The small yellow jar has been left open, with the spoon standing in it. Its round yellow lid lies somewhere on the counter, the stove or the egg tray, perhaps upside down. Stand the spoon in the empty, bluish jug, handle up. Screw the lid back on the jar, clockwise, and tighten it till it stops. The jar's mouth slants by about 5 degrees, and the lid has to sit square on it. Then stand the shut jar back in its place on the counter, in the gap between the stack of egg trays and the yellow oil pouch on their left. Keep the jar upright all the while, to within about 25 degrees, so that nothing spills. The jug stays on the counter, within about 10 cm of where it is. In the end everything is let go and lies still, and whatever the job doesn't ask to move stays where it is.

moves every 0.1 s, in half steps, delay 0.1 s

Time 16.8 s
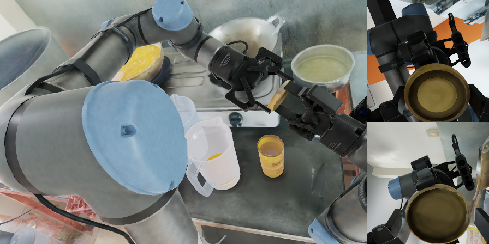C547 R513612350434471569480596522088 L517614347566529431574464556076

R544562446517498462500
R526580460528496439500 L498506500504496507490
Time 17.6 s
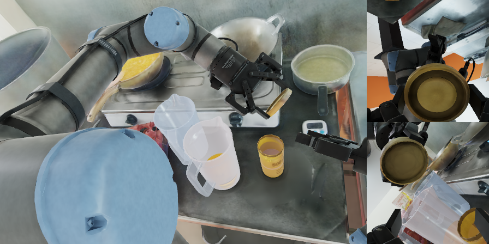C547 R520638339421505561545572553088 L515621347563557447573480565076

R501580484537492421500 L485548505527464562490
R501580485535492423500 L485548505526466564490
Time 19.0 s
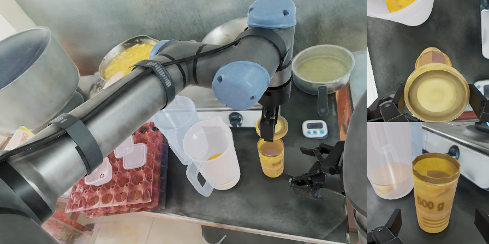C547 R515671341435540565571500571088 L508642349493600499535504594076

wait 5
R485506515
R472512530
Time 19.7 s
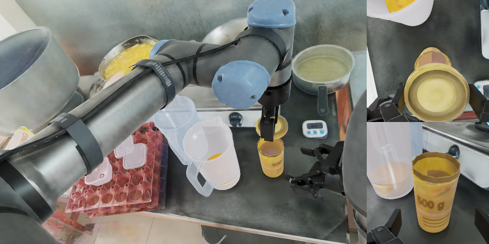C547 R515671341435540565571500571088 L508642349493600499535504594076

R458518543
R458520543
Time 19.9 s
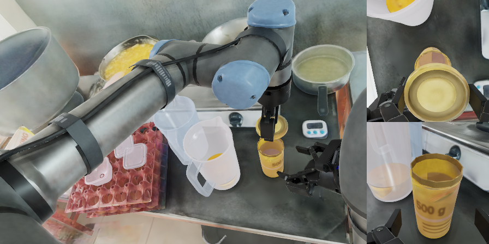C547 R512672344435540565571500571088 L508642349493600499535504594075

R458520542
R460518541
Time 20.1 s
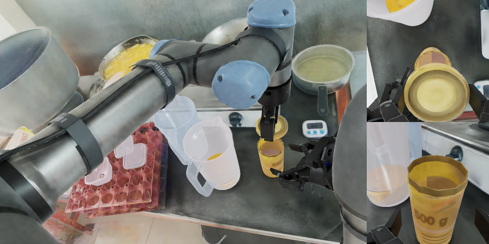C547 R508674348435540565571500571088 L508642349493600499535504594075

R475512526500500498467
R488506511500500498467
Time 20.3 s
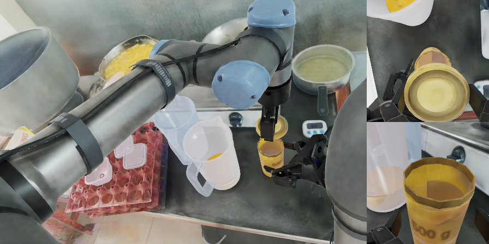C547 R505675351435540565571500571088 L508642349493600499535504594075

R500502500500500498468
R498498500500500500483
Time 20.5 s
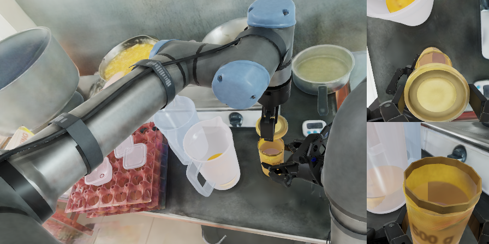C547 R504676352436541564571500571070 L508642349493600499535504594075

R500498500500500500487
R500498500500500500487
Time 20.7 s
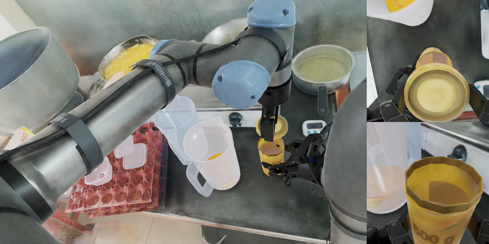C547 R504676352436541564571500571069 L508642349493600499535504594075

R500498500500500500487
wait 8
L495526505502498502490
L489552508502496502490
L488574511
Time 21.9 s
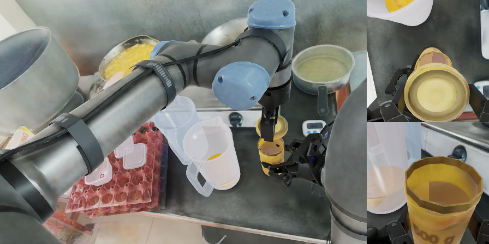C547 R504676352436541564571500571069 L507644350493600499534503594075

L489574508500496500490
L495562505
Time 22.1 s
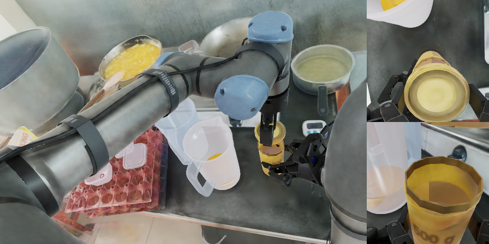C547 R504676352436541564571500571069 L506651351492600500533503594075

L496550501
L500526500
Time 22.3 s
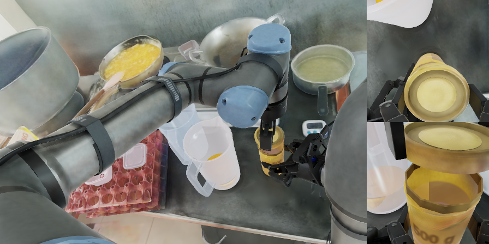C547 R504676352436541564571500571069 L506656351492600500532503595075

L500512498
hold
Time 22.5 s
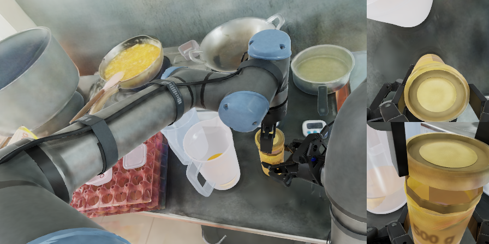C547 R504676352436541564571500571069 L506659351492600499532503595075

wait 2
L502504498
L501508496
L501512496
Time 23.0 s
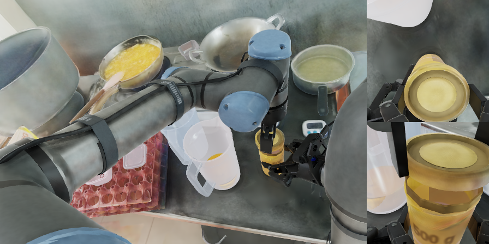C547 R504676352436541564571500571069 L506659351492600500532503595075

L501510496
L502510498502500500490
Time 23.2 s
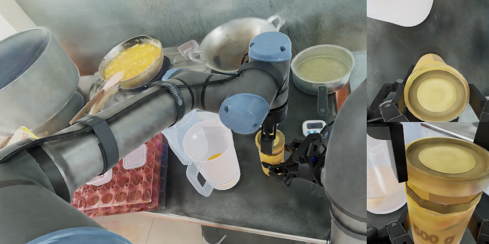C547 R504676352436541564571500571069 L506660351492600500532503595075

L502508498
L500510498
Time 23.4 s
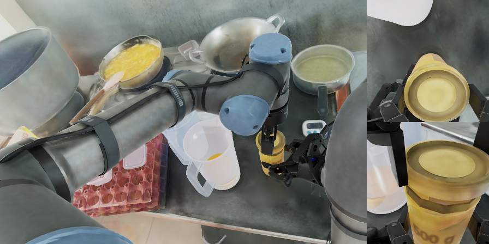C547 R504676352436541564571500571069 L506661351493600500532502595075

L500506498
L500506498
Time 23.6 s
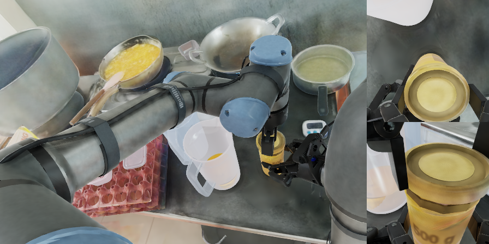C547 R504676352436541564571500571069 L506661350493600500532502595075

L500506498
L500508498
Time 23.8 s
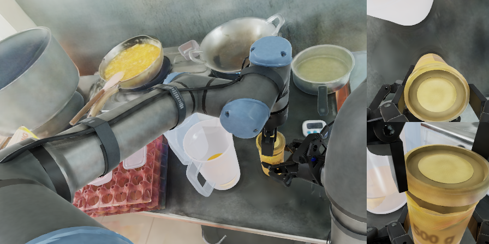C547 R504676352436541564571500571069 L506662350493600500532502595075

L500508498
L500506500
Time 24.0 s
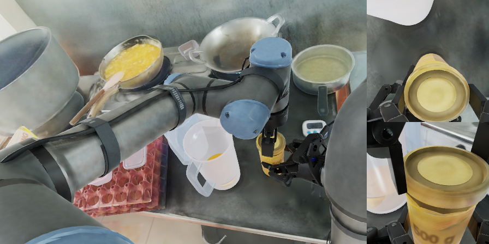C547 R504676352436541564571500571069 L506662350493600500532502595075

L500506500
L500506500
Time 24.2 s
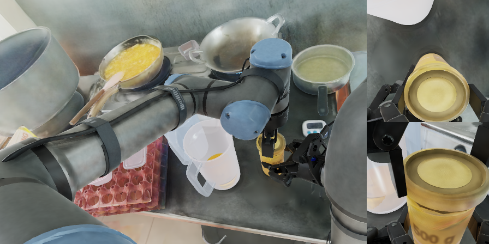C547 R504676352436541564571500571069 L506663350493600500532502595075

L498506500
L498506500
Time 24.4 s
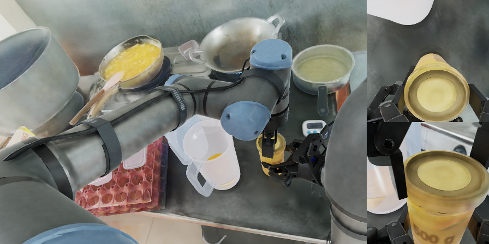C547 R504676352436541564571500571069 L506663350493600500532502595075

L498506500
L500506500
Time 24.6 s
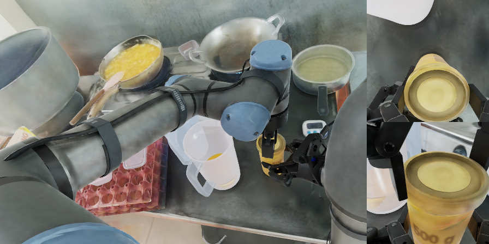C547 R504676352436541564571500571069 L506664350493600500532502595075

L500506500
L500504500
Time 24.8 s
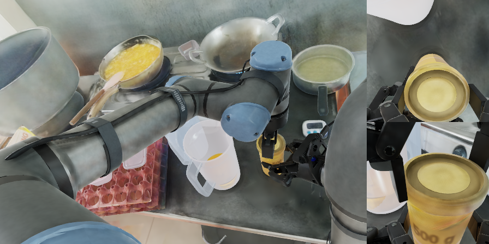C547 R504676352436541564571500571069 L506664350493600500532502595075

hold
hold
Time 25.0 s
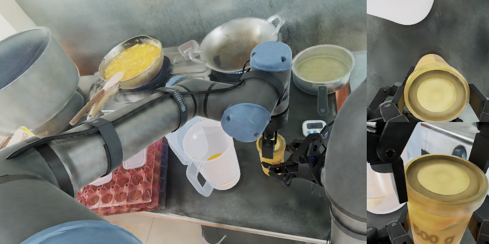C547 R504676352436541564571500571069 L506664350493600500532502595075

hold
L500502500496530501490
L500502500494560499490
L500502500492582500490
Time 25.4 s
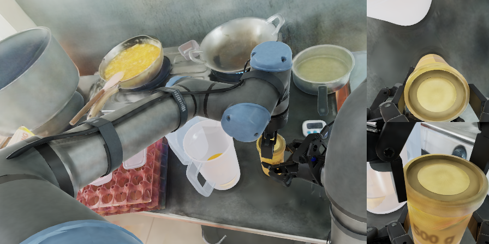C547 R504676352436541564571500571069 L506664350493600500541503591075

L500500500492582500490
L500500500492582500490
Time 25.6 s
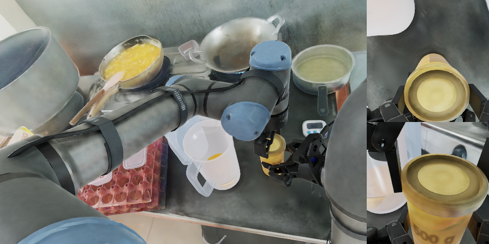C547 R504676352436541564571500571069 L506664350493600499563505577075

L500500500492584500490
L500502500494582499490
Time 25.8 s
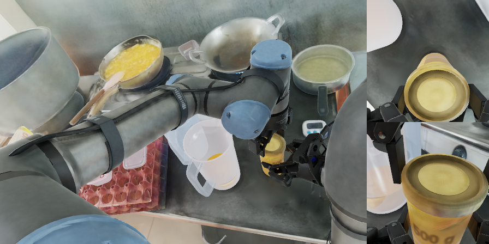C547 R504676352436541564571500571069 L506664350493600499581507558075

L500502500494582499490
L500502500494572499490
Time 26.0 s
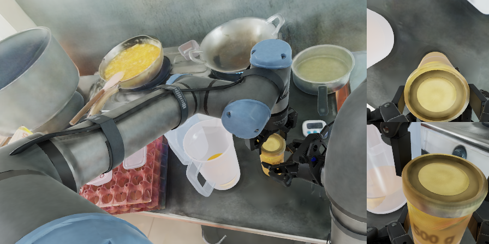C547 R504676352436541564571500571069 L506664350493600498593507535075

L500502500494562499490
L500500500496548499490
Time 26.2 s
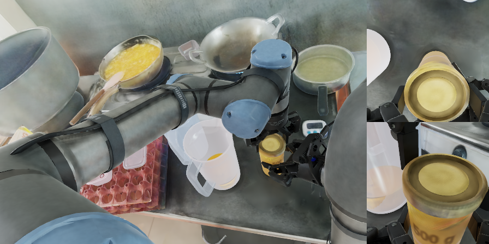C547 R504676352436541564571500571069 L506664350493600498599508513075

L500500500496540499490
L500500500498530500490
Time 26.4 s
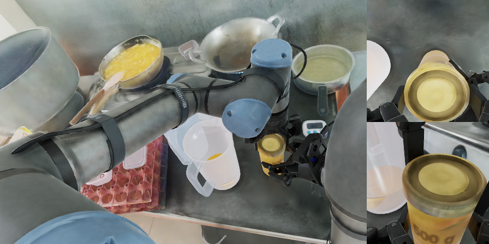C547 R504676352436541564571500571069 L506664350493600498600507498075

L500502500498524500490
L500502500498520500490
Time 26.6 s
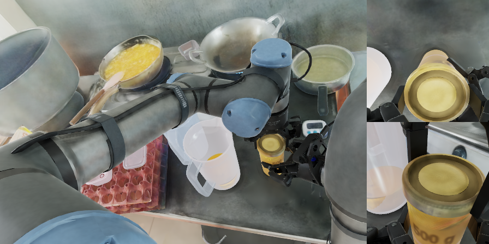C547 R504676352436541564571500571069 L506664350492600498599507489075

L500502500498518500490
L500500500498518500490
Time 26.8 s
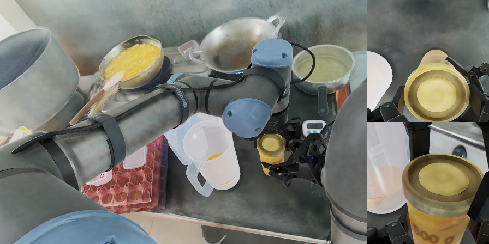C547 R504676352436541564571500571069 L506664350492600498598507483075

L500500500498516500490
L500500500498518500490
